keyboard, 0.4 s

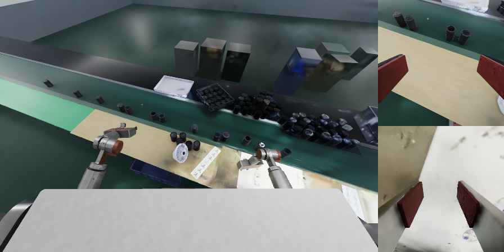R 434 981 295, 4 100 2, 99 -4 9, 41. L -421 712 493, -1 68 74, 100 -2 3, 84. Base. Camera 1005, 0 81 59, 100 0 0

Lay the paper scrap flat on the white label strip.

R> a1 f3 w8 k1 q12 j2 x1
